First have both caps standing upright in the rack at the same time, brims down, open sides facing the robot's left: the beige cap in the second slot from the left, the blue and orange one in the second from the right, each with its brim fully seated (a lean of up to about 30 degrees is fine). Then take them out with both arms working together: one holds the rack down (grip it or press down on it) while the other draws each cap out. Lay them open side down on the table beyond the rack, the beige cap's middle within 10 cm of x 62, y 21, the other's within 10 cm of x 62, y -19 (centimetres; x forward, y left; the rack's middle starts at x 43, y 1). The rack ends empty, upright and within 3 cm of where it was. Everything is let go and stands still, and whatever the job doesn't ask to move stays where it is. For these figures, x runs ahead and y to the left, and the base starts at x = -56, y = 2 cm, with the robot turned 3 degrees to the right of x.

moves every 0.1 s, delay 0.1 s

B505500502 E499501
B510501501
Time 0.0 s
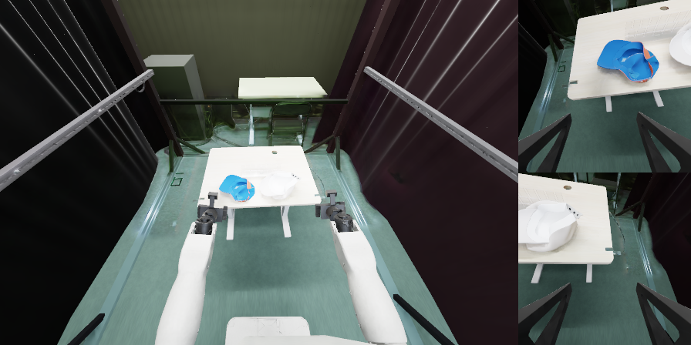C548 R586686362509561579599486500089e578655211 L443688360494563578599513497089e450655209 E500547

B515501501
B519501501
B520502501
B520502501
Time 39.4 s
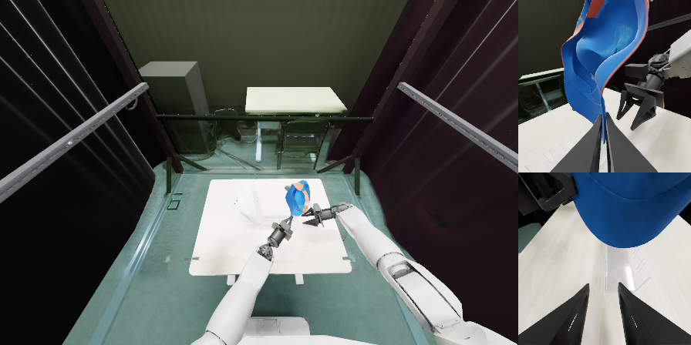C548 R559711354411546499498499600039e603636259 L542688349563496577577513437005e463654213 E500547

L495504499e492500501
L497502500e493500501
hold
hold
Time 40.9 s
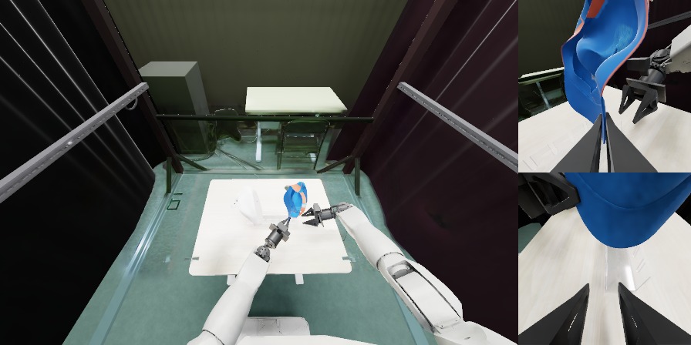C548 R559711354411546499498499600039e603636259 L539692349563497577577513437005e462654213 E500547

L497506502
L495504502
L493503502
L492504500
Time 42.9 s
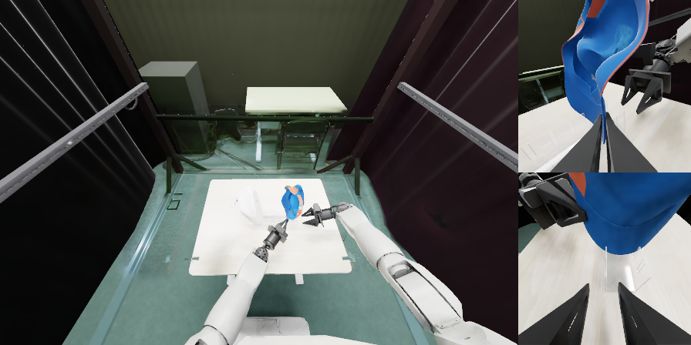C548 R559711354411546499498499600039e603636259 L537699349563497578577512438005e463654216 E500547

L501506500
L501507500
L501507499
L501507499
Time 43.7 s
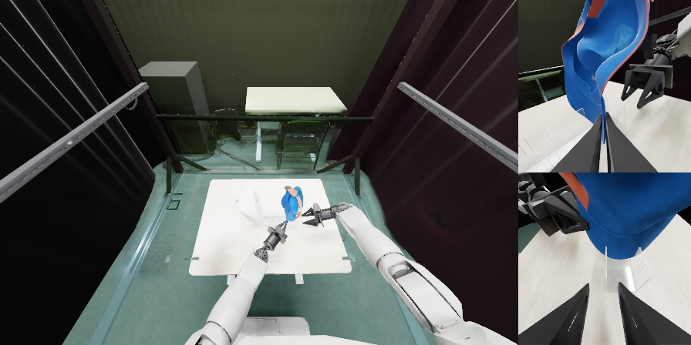C548 R559711354411546499498499600039e603636259 L537702350563496578577512438005e464654218 E500547

L500503499
L500503499
L500503499
L500503499
L500503499
L500502499
L500502499
L500502499
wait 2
L500501500499500500515
L500501500499500500515
L500501500499500500513
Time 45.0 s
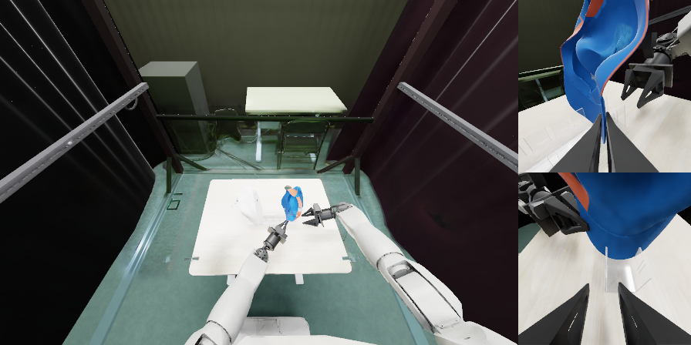C548 R559711354411546499498499600039e603636259 L538704350563499577577512437017e464654218 E500547

L500496501
L500496501
L499497501
hold
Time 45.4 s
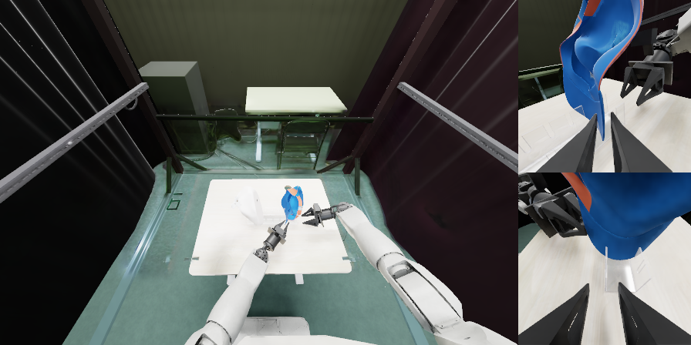C548 R559711354411546499498499600039e603636259 L538703350563498577577512437018e464654218 E500547

L500499500501500500511
L500500500500500500511
L500500500500500500506
hold
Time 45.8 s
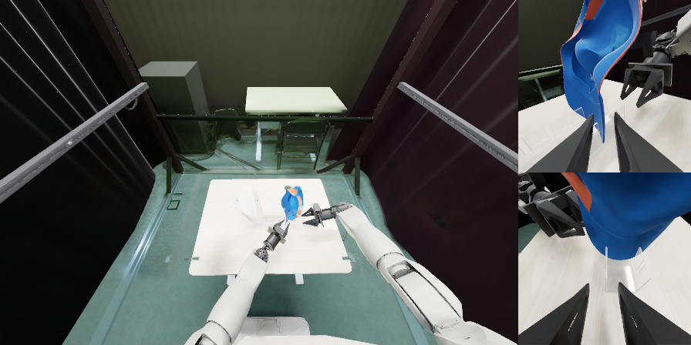C548 R559711354411546499498499600039e603636259 L538703350564497577577512437028e464654218 E500547

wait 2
L495501495
L491501490
R498500500 L482496478498498499511
R497501500 L473495467496497499511
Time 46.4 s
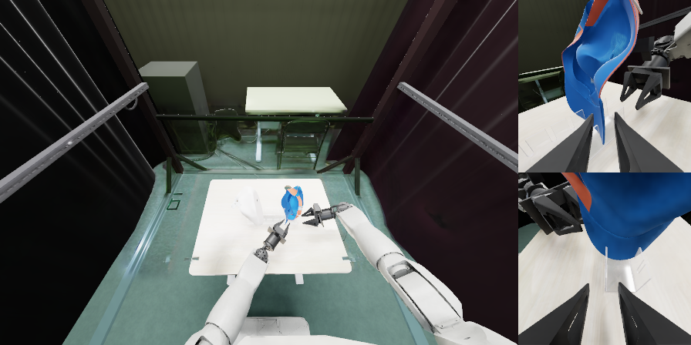C548 R559711354411546499498499600039e603636259 L536700347563496577577512437032e461654213 E500547

R490506500500501500490 L470487461493494498518
R491506500500501500490 L477488470493494499512
R485508499500501500494 L480479472492492498507
R488506499 L486482479493494498500
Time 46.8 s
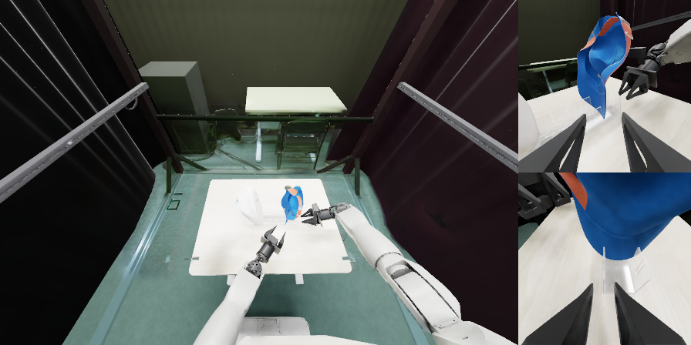C548 R557712355411546501500498600029e602637259 L527697334557505582582505443049e455653196 E500547

R484509498500500500496 L481471479492491496514
R489507498 L482483483492493497514
R484509499 L477475478491490496509
R488506500 L483485481491493498500
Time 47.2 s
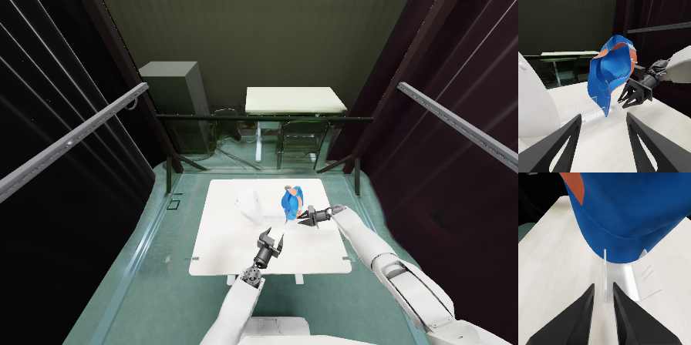C548 R553715355411546501501498600025e599638259 L521687328548511587588495452062e454651183 E500547

R488505500 L467474489489488496515
R489504501 L454474493483485495515
R493502501500500500481 L436466503481481494521
R496501501500500500481 L437466506481481493514
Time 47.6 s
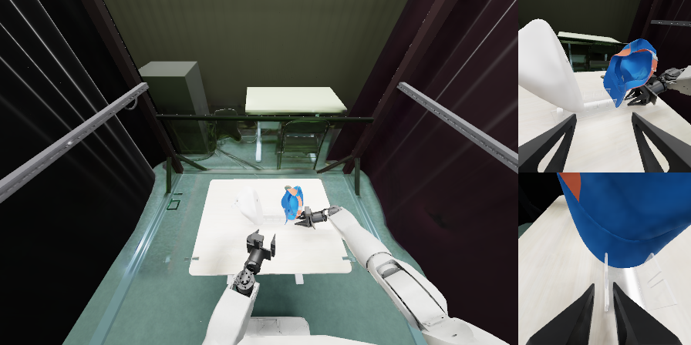C548 R549717354411546501501499600014e597638260 L502676326531527591595482473081e456648173 E500547

R498500500500500500486 L450477511484484494508
L461483517487486495500
L481494521493492496500
L494500524498496497500
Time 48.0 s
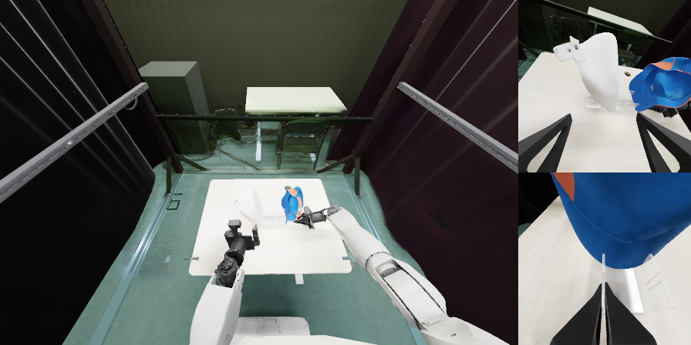C548 R549717355411546501501499600003e596638260 L486671329517543589596473495088e462648172 E500547

R499502500 L500503518
R499503499 L500504510e493504511
R499503499 L499500504e490502506
R499504499 L498500501
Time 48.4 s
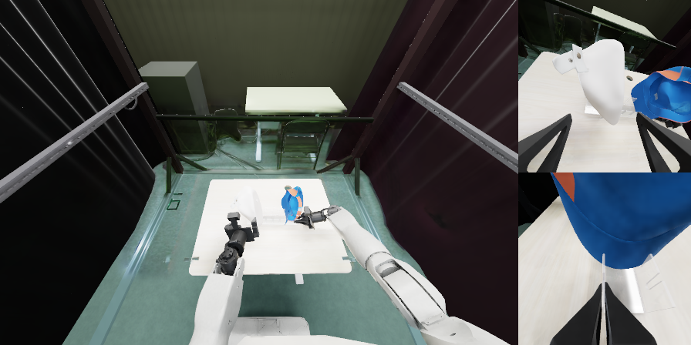C548 R549717355411546501500499600003e596638261 L485671335516543589596471497088e464650178 E500547

R499504499
R499503500
R499503500
R499503499
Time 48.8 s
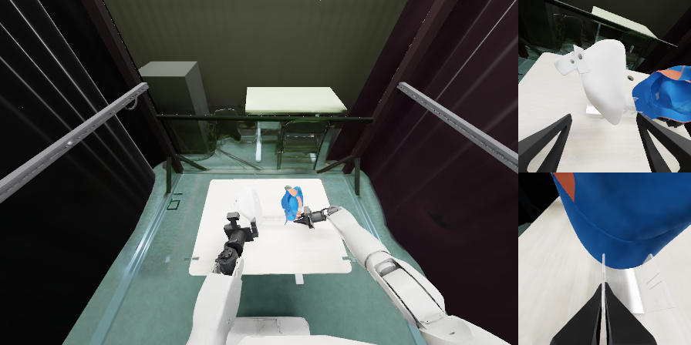C548 R549717355411546501500498600003e596638261 L485672335516543589596471497088e462650179 E500547

R499503499
R499502499
R499502499
R500502499
R500502499
R500502499
R500502499 L502504506
R500502499 L504508512
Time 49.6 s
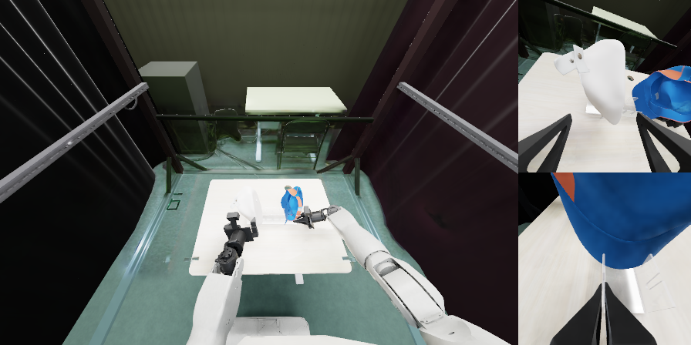C548 R548717355411546501500498600003e596638261 L485672335515543589596471497088e462650180 E500547

R500502499 L507515522500499500500
R500502499 L509514530502498500500
R500502499 L508513530
R500502499 L506510526e498506527
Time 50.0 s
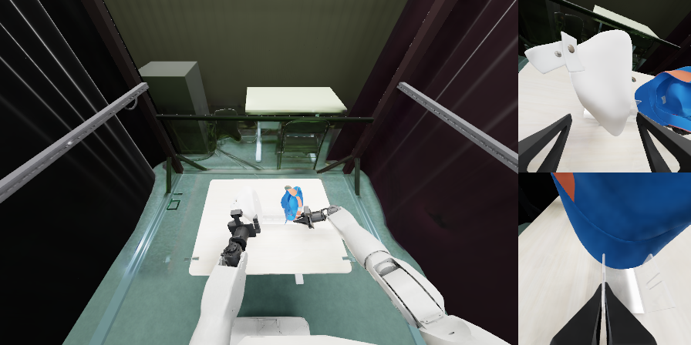C548 R548717355411546501500498600003e596638261 L488679344514543589595470499088e464652187 E500547

R500502499 L502507519e493504521
R500502499 L500504515
R500502499 L498502508500500501470
R500502499 L499501504500500500470
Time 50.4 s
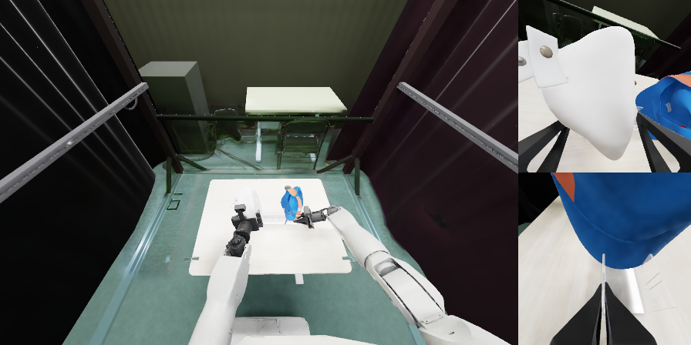C548 R548717355411546501500498600003e596638261 L489680350514542590596471498083e464653193 E500547

R500502499 L499500501500500500481
R500502499 L499500501500500500488
R500502499 L499501500500500500488
R500502499 L500501500500500500488
R500502498
R500502498
R500502499
R500502499
R500502498
R500502498
R500502498
R500502498
R500502498 L501497500500500501490
R501502498 L502495500500499502490
R500502498 L502495500
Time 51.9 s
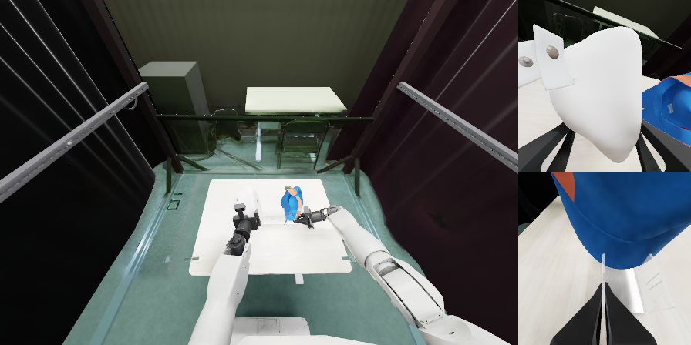C548 R548717355411546501500498600003e596638261 L489680351514542590596471499071e464653194 E500547

R500502498 L502494501499499503490
R501502498 L503492501500499504490e494501504
R501502498 L502492501500499504490e493501504
R500502498 L502491502500499503490
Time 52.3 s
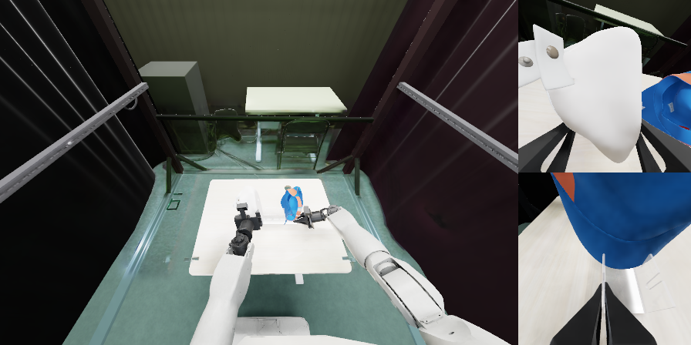C548 R548717355411546501500498600003e596638261 L491679350510545589597476501071e464653194 E500547

R500502499 L502490503500500503490
R500502498 L502490503501499503490
R501502498 L501489503501498503490
R501502499 L500487503501498502490
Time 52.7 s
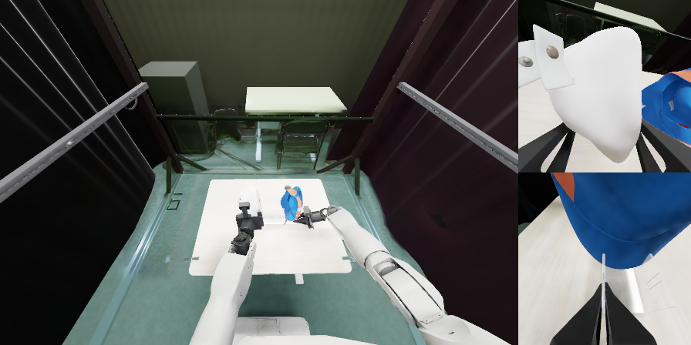C548 R548717355411546501500498600003e596638261 L492678350510546588598478501071e463653195 E500547

R501502498 L500487503501498502490e495501504
R501502498 L499486504e493501505
R502502498 L499484504
R502502499 L499484504
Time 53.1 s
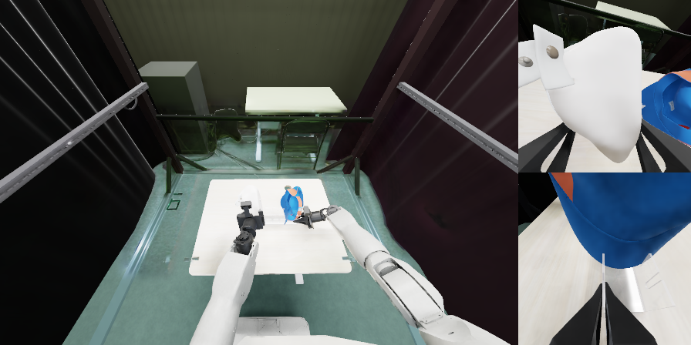C548 R548717355411546501500497600003e595638261 L492677350508548587598480502071e462653196 E500547

R502502499 L500483503
R502502499 L500484503
R503502498 L500487503
R503502498 L500489502501500501490
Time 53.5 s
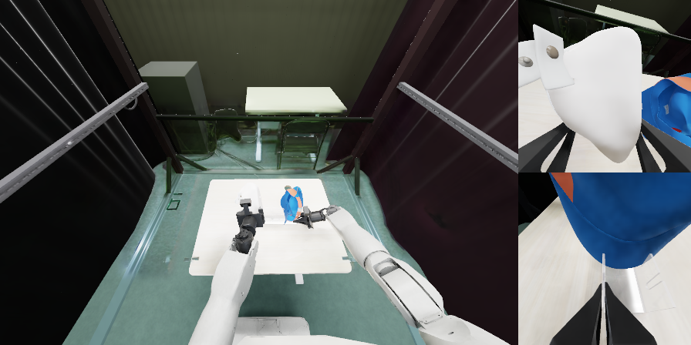C548 R548717355411546501500497600003e595638261 L492673350508546588598480502071e462653196 E500547

R503502499 L500489502
R502502498 L498490502
R503502498 L499489502
R503502498 L499489501
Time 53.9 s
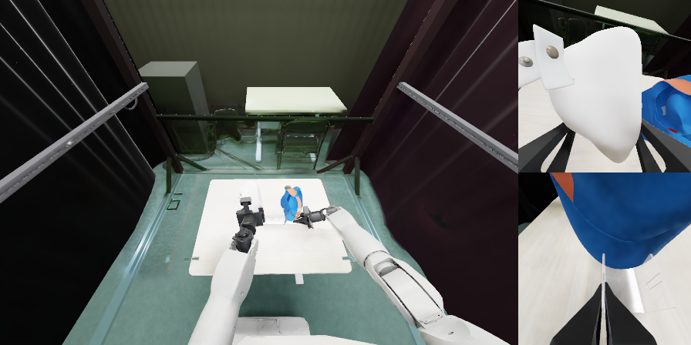C548 R548717355411546502500497600003e595638261 L492670350508546588598480501071e462653197 E500547

R503502498 L499490502
R503502498 L499493502e495501503
R503502498 L499496502e495501503
R503502498 L500495501
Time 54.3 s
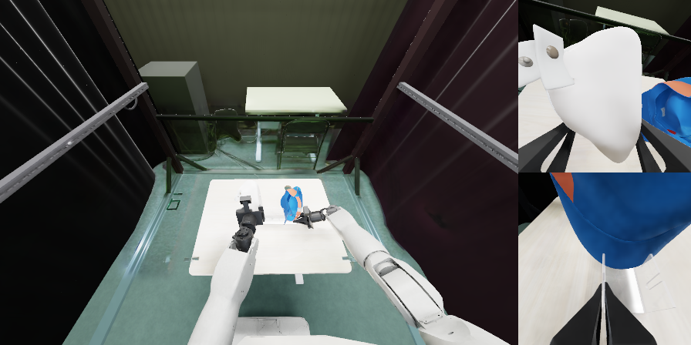C548 R548717355411546502500497600003e595638261 L492668350507546588598481502071e462653197 E500547

R503502498 L499496501
R503502499 L500496501
R503502498 L500497501
R503502498 L500498501
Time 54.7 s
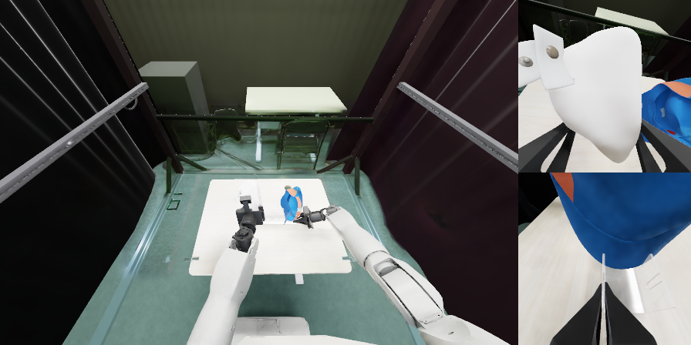C548 R548717355411546501500497600003e595638261 L492668351507546589598481502071e461653197 E500547

R503502498
R503502498
R503502498
R503502498
R503502499 L496494503500499499490
R503502498 L493488506500499498490
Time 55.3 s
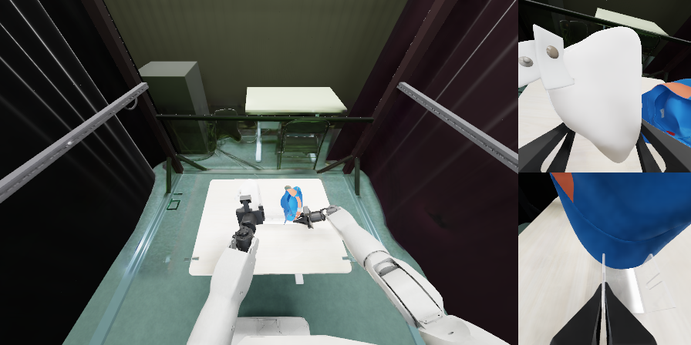C548 R548717355411546501500497600003e595638261 L492667351507546589598481502071e462654198 E500547

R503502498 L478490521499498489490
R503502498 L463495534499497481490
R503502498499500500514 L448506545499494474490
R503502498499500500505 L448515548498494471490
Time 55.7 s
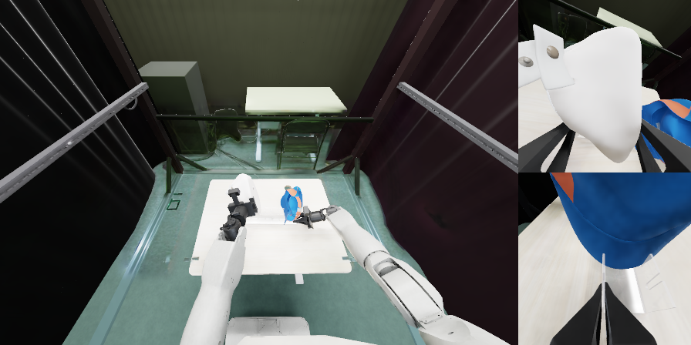C548 R548717355411546502501497600004e595638261 L479665362515543589591458505071e463654206 E500547

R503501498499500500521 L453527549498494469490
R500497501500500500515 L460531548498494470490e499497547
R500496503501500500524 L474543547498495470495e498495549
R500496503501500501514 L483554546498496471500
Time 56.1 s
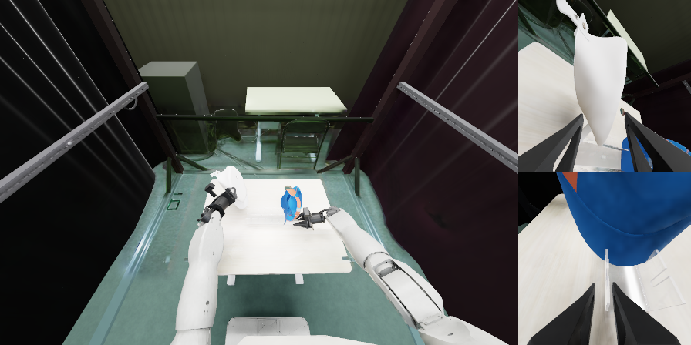C548 R548719354411546501501499600030e595638261 L463676380525535590563423512057e464653223 E500547

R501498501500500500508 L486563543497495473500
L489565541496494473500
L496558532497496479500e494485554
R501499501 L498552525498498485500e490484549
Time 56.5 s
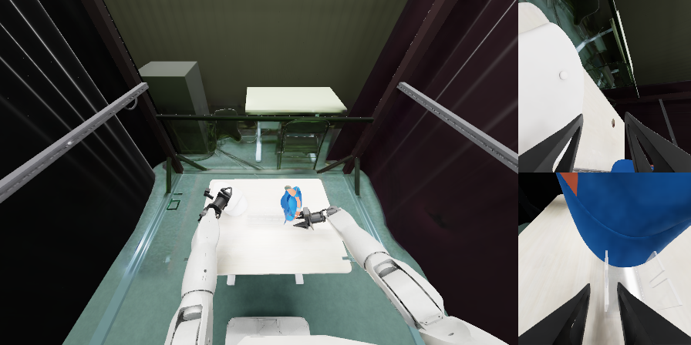C548 R548718354411546501501499600037e596638260 L458698393530529591535408518057e463649241 E500547

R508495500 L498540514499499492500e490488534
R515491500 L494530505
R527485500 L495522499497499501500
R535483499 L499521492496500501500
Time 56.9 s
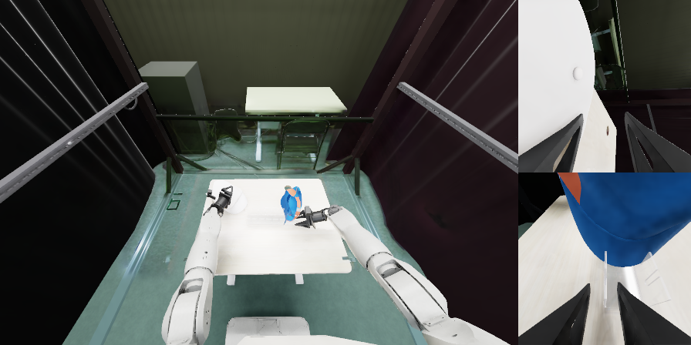C548 R552715355411546501500498600037e599637259 L458703400531522593527405513056e460645252 E500547

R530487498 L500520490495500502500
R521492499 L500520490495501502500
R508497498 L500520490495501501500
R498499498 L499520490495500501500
